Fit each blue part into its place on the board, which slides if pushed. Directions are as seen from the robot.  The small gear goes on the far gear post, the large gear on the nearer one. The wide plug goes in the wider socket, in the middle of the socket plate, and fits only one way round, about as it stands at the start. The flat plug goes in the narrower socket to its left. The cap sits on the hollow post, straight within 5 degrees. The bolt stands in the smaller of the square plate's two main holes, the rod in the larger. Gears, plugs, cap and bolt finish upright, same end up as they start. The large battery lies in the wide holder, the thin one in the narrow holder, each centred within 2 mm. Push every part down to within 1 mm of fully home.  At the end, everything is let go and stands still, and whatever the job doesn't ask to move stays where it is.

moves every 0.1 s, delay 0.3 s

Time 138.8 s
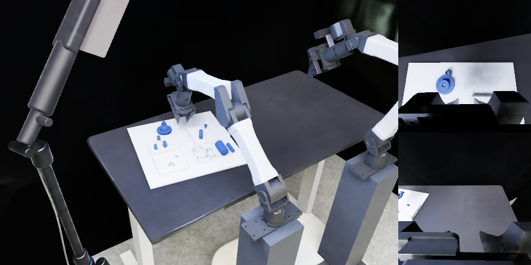C536 R619666577459564565584500554074 L488709554483588545593499538037

L541486497498500500500
L528485497
L521488498501499500500
L516491500501498500500
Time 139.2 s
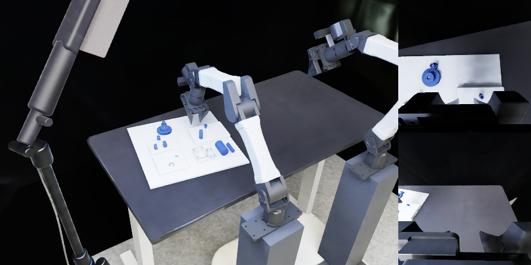C536 R619666577459564565584500554074 L501710553486591539593499535037

L516493501501499500500
L515494501
L512496503
L507496505
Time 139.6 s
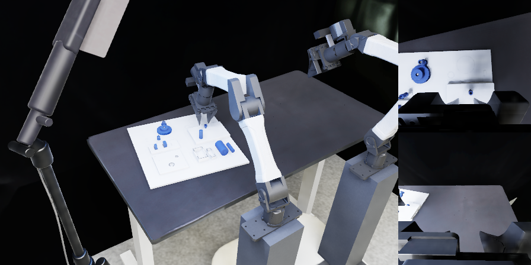C536 R619666577459564565584500554074 L507710553487592537593499536037

L501495507503499501500
L499496507503499502500
L498499508503499502500
L498501509503499501500
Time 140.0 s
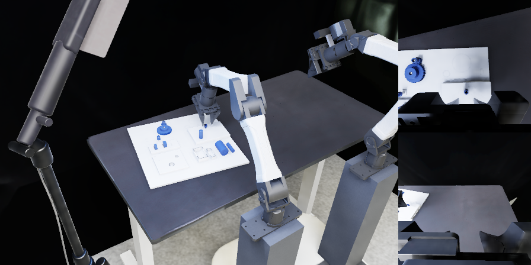C536 R619666577459564565584500554074 L510711553488593536594499535037

L498501510503499501500
L498501510503499501500
L499499508503499501500
L499498507503499501500
